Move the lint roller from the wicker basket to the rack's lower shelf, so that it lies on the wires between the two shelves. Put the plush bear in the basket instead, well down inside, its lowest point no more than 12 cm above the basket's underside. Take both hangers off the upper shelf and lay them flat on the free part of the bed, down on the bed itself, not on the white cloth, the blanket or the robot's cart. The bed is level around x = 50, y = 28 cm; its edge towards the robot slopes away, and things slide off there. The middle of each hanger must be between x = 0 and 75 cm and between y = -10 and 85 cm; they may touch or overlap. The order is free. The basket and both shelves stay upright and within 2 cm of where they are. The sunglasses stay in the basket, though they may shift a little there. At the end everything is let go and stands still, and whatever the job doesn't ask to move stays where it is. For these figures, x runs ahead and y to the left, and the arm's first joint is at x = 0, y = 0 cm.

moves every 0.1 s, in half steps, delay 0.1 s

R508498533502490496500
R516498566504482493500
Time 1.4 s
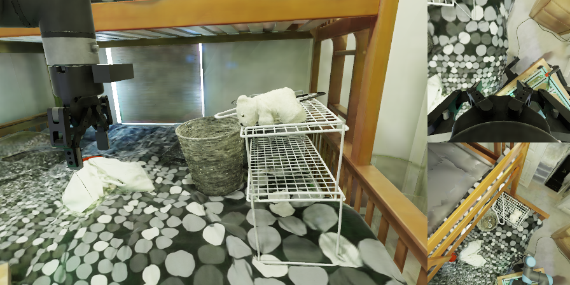C519 R444544355498600499493498400085

R526496616505468489500
R535494655507458486500
R542494685509450482500
R545494703510444480500
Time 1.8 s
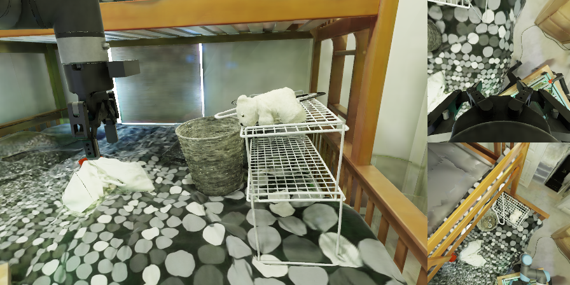C519 R448543369503600501506501400085

R545494711511442479500
R545494716511440479500
R545494716511440479500
R546494719509440478500
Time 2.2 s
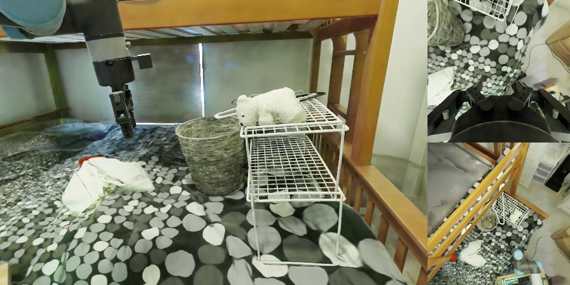C519 R454542394511599507530503405085

R547494717508440479500
R547494717508440479500
R546498714508442479500
R547504711509444482500
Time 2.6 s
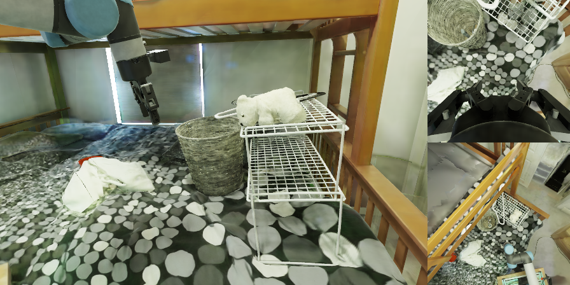C519 R459541417517598514550503414085

R550514705506446483475
R553522700505448487475
R557536688502454492475
R561548679498458495490
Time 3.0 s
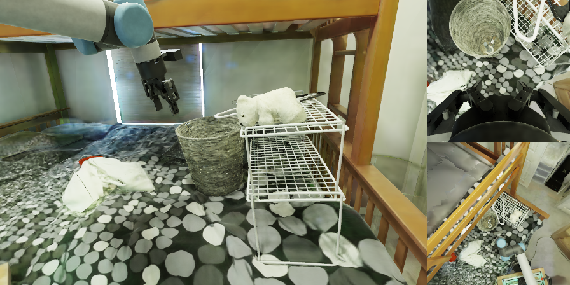C519 R466542444520596521571501429071

R565566663496464500489
R569580652492468503500
R570592639490472506500
R571602628487476509500
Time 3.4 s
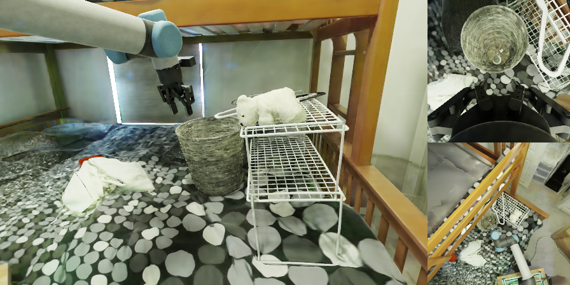C519 R475548464517596522580500440060

R563596611487480509500
R556588593487484509500
R536566566490490506500
R522546540493494505500
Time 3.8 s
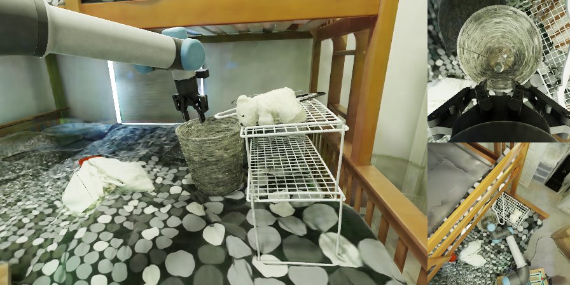C519 R483559477513597519585499447060

R509530522496496503500
R502520510
R498514504
R497512501
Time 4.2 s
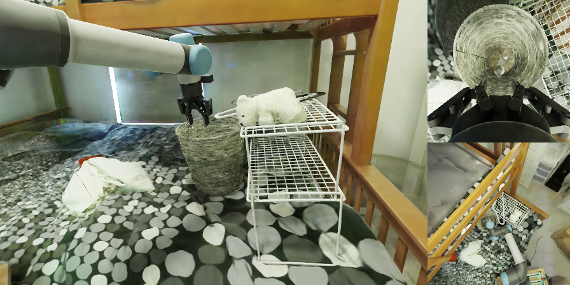C519 R484561479512598518585499448060

R497508501
R497506501
hold
hold
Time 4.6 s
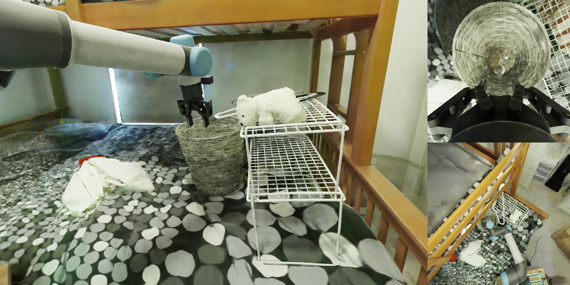C519 R484562479511598518586499448060

hold
hold
R504518502495508506490
R504538505490516511490
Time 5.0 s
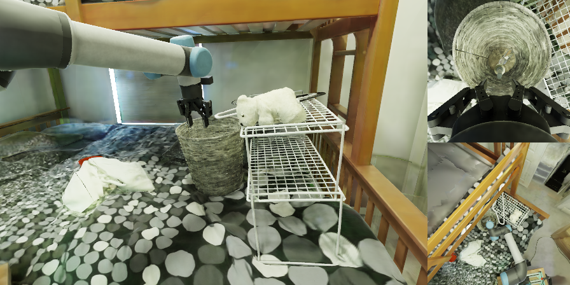C519 R484563479511598517586499448060

R508568511483526516490
R510590516479534519490
R510602516479534519500
R511606514480532517500
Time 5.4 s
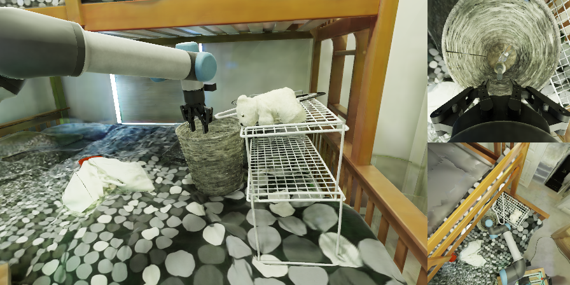C519 R484571481506599510579501439050

R508604511487522512500
R507600508491516509500
R504584505495508504500
R504568505
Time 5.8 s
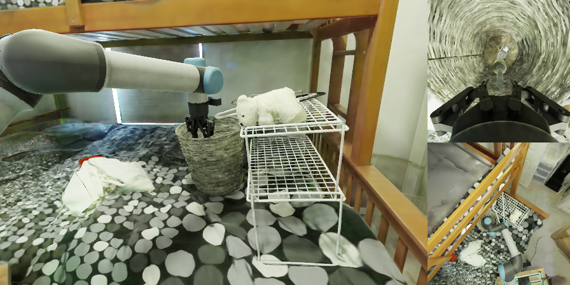C519 R485583482501600504574502432050

R503548504500502500460
R503534504500502500460
R502520501500502500460
R502512501
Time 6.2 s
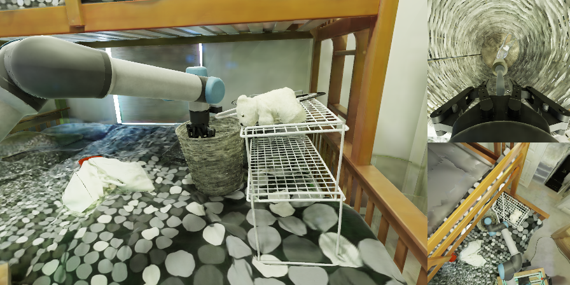C519 R485589482501600503573502432036

R502508501500500500464
R502506501500500500478
R502504501500500500482
R502504501500500500482
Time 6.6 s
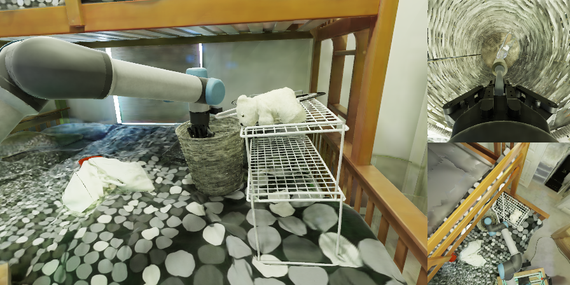C519 R485589483501600503573502432018

R502504501500500500482
R502504501
R503476504501494498490
R505448507502490496490
R501402498508482488490
R494362490516478481490
R479332467530476473490
R466314447542478465490
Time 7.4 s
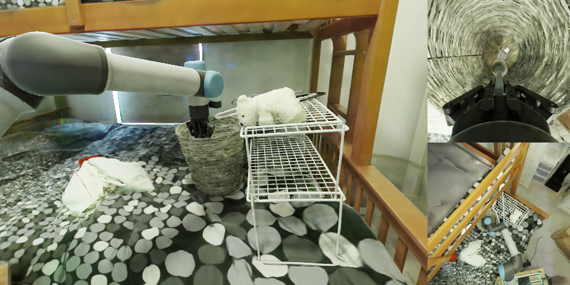C519 R485579482505600507578501437018

R449308424554480460490
R435308406561484455490
R416322388568490450490
R403336374573498445490
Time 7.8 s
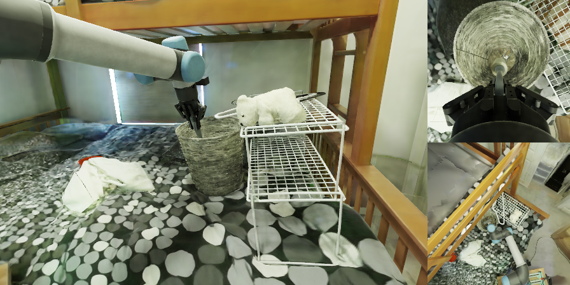C519 R479557474519594529583501444018

R385362360575508442490
R372384351577516441490
R360416348574528439490
R350440345571538440490
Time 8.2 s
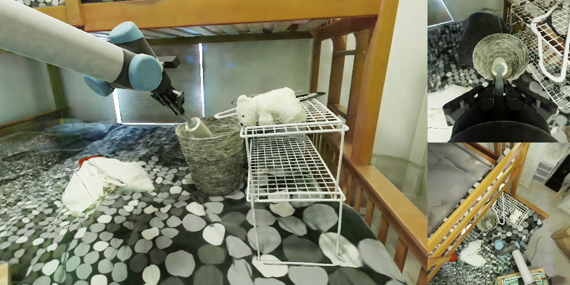C519 R465542458541574554581499441018

R350480358563554442490
R351510370555566445490
R372548390545578451490
R393574405538586456490
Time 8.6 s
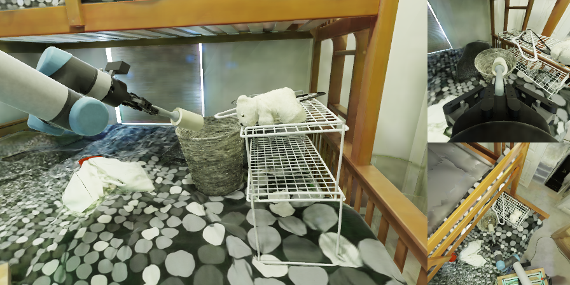C519 R448542443568547556565497424018

R455606430528590463490
R507630447524590467490
R570636468515584474490
R616636485511576479490
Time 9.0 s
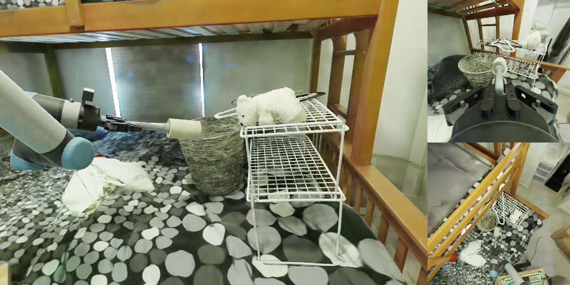C519 R444555435590530530532498405018

R654616493508562484490
R682598496505552487490
R679572497505540491490
R666552497504532493490
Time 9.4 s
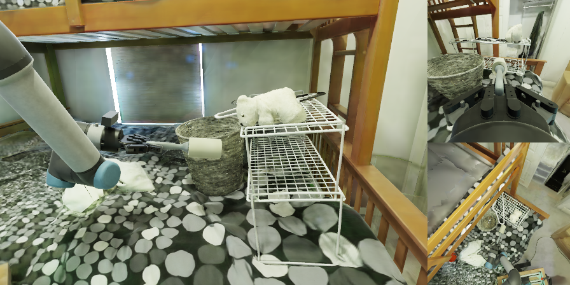C519 R462569435597524507508499400018

R621532497503522495490
R581516496502514496490
R545506496501508498490
R524500497
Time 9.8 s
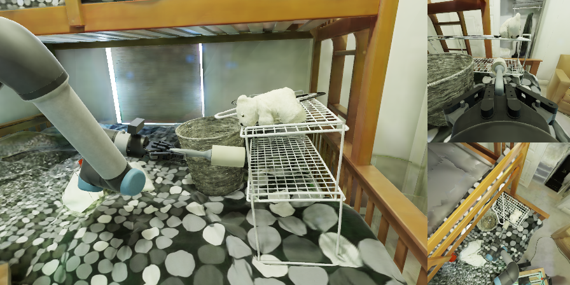C519 R476574435597522499499500400018

R513498497
R508498497
R505498498
hold
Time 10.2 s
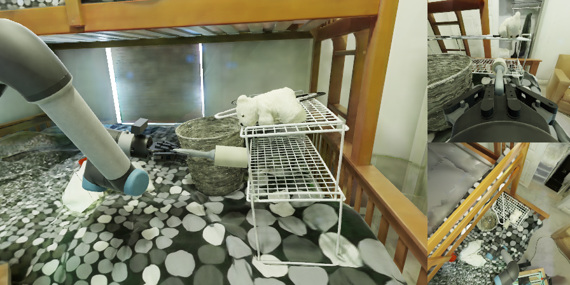C519 R477573435597522498498500400018

hold
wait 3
R530504499501502498490
R560506497500504496490
R608512495500508491490
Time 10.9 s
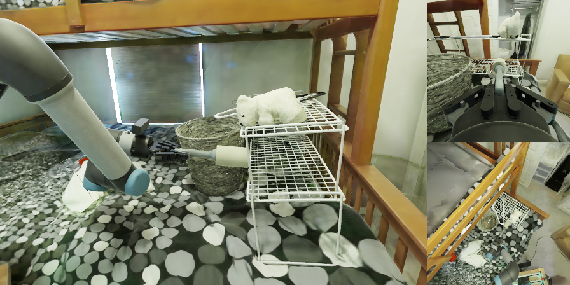C519 R479573435598522498498500400018

R646516491499512488490
R672518489500514487490
R688520488499514484490
R694522489499514484490
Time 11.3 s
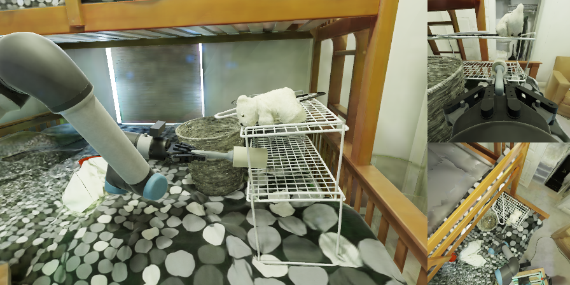C519 R497575434598517493493500400018

R697522488499516484490
R680526486500514487490
R662528486499512488490
R632530487500508491490
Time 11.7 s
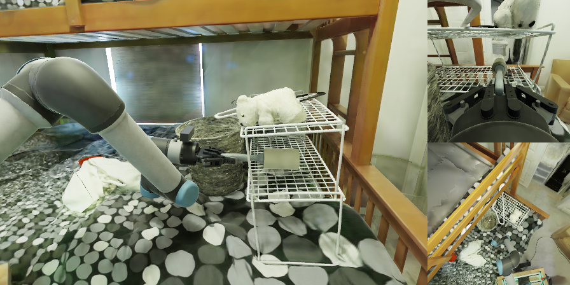C519 R520578433598511486486500401018

R607530487500504491490
R580526489501502494490
R558522492
R539516495500500496527
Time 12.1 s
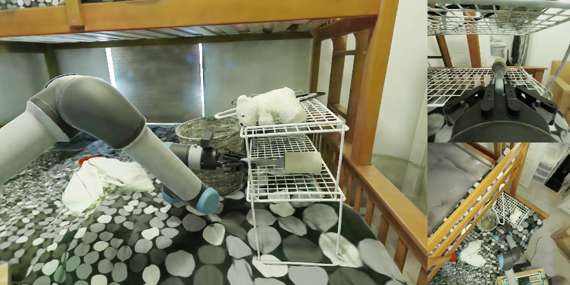C519 R531582431598509484484500401018

R524512497501500498527
R514508498501500498527
R507504499501500498527
R503502499501500498520
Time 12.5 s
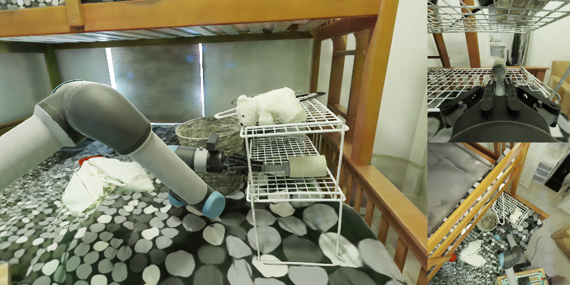C519 R535583431598508484484500401040

R501500498501498498505
hold
hold
R468496502499498502500
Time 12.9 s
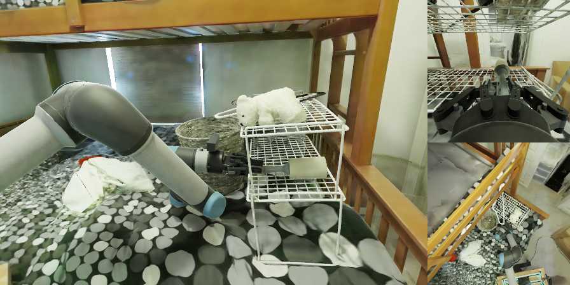C519 R535583431599507485485501401045

R434494502500496504500
R385486504501492507500
R346474507501488507500
R318468508502486510500
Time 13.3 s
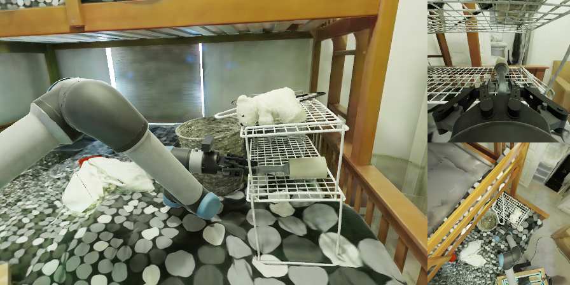C519 R529584431599509486486500401045

R302462509502486510500
R297452506501486512500
R296444504503486513500
R316412491502486514540
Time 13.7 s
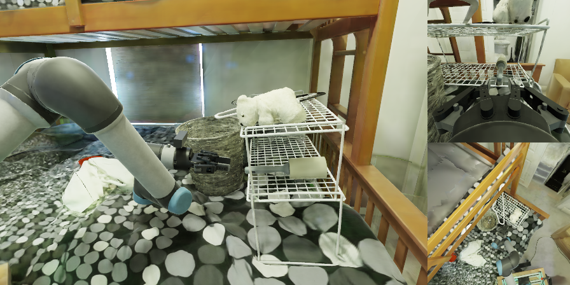C519 R503580432599514493493500400045

R336384482502488519540
R384352468501490521540
R423328456502492523540
R459314448502494523527
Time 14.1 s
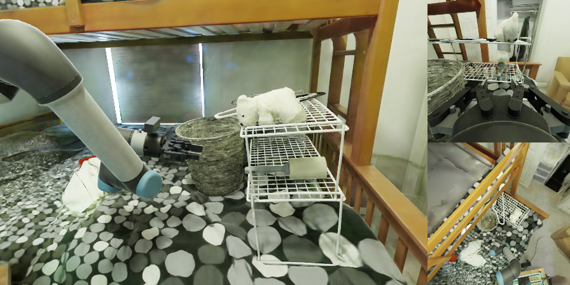C519 R487568431598520497497500400066

R484306443502496523512
R517312441501496525500
R541318442501496525500
R583362452499492524500
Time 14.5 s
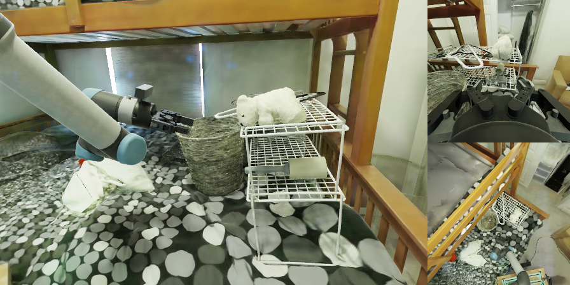C519 R486543424595531500500500400085

R614402462499490524500
R622442472499490520500
R619468482499490515500
R589482489499492511500
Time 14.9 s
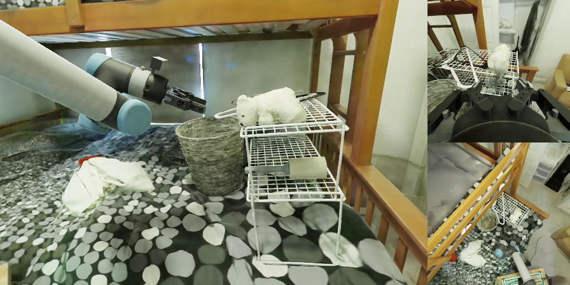C519 R497534420592539503503500400085

R557488493501496507500
R531494496
R514496498
R507498499
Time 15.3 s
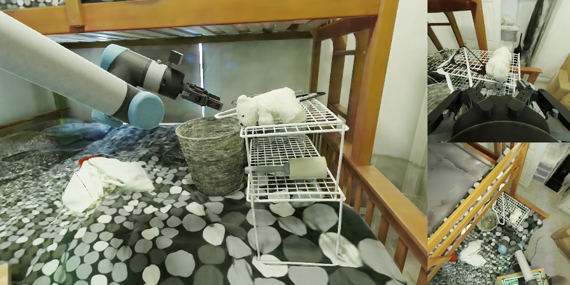C519 R506532419590542506506501400085

hold
hold
hold
hold
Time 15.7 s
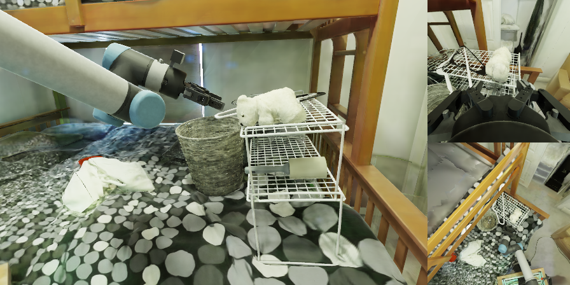C519 R506532419590543505506500400085

hold
hold
R516508499499498497500
R534516499
R563528501499494497500
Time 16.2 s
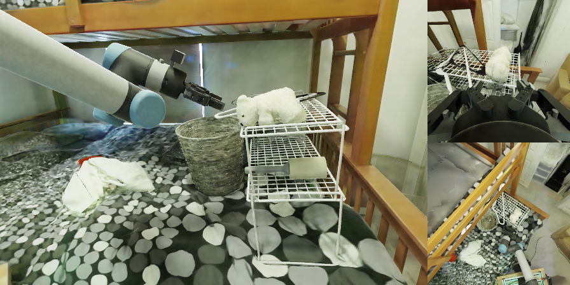C519 R507532419590543505506500400085

R585540501501492498500
R588540500500492500500
R580538501500494500500
R561528500500496500460
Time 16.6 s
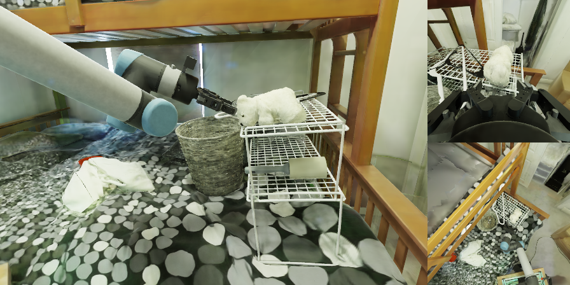C519 R517536419590543508509500400085

R540520500500496500460
R525512499501498498460
R513508500
R508504502501500498460
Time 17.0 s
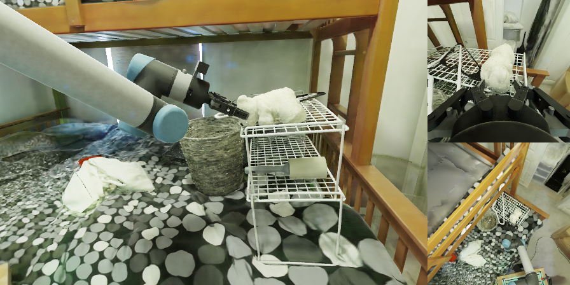C519 R521539419590543509510500400057

R504502500500500500460
R499484502500500500460
R494466499500500500460
R487438500500500500460
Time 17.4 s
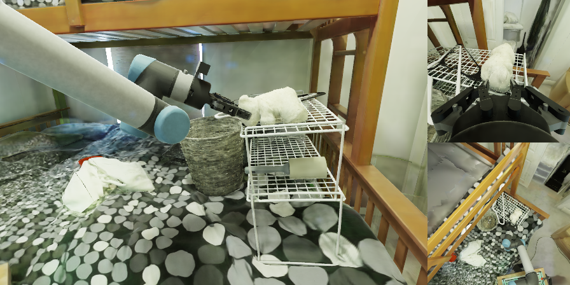C519 R522538419590543509510500400048

R479412498
R476408499
R476408499
R480432499
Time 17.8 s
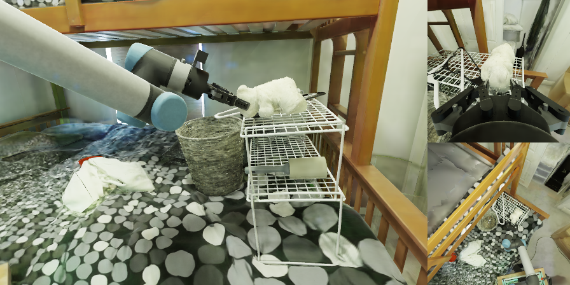C519 R520531419590543509510500400048

R487452500
R491470500
R493480501
R493486501
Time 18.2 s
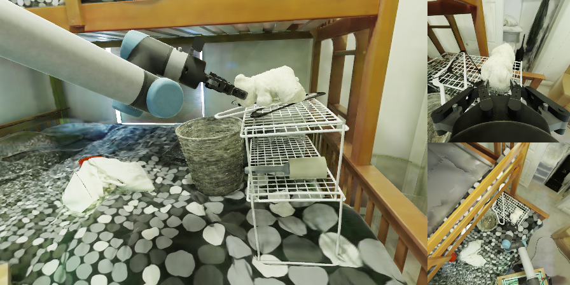C519 R519525419590543509510500400048

R493488501
R495490502
R496494500
R497496501
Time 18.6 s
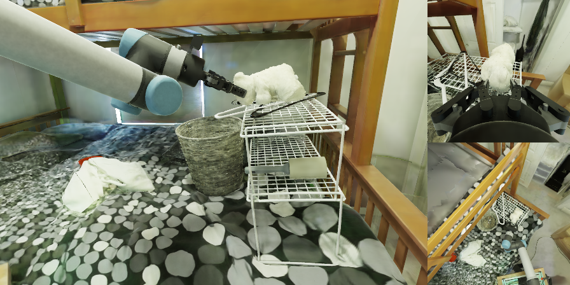C519 R518524419590542509510500400048

hold
hold
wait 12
R478494520499482502490
R455486540498466504490
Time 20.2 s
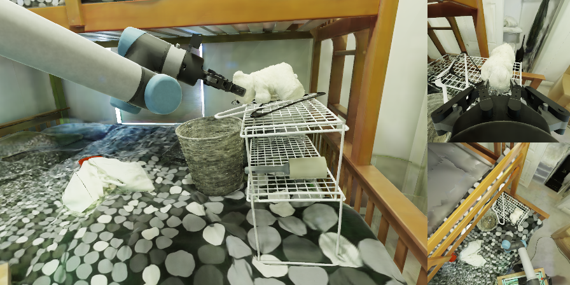C519 R518523419590542509510500401048

R420474569496442507490
R392462593495424509490
R369462615491412513490
R356464629488404519490
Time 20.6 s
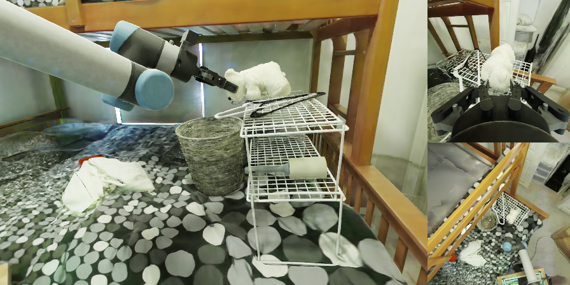C519 R509521428584546530534499406048

R350482644479406528490
R347496655471408535490
R354520663460416543490
R363538668450424546490
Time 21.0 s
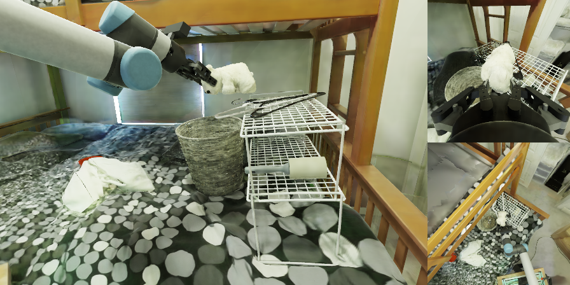C519 R492520446560559554568498426048

R388568663442430547490
R410594658433434547490
R448628642428440544490
R480652627425442541490
